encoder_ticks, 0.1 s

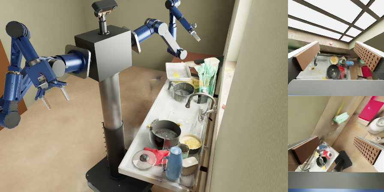R joints 99 -42 -146 -54 -144 -81, 246 -503 866, 55 2 -83, -52 -77 -37, 75. L joints -95 -67 -144 102 -128 145, 329 525 872, 80 0 -60, 30 -87 40, 75. Torso joints 447. Base. Camera 970 -829 1397, -53 63 -56, 77 64 0
3170,1573,383,1430,407,1124,75,969,1282,405,3213,589,3701,75,447,0,0,2048

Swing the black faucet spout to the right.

3170,1573,383,1430,407,1124,75,969,1282,405,3213,589,3702,75,447,9,-3,2045
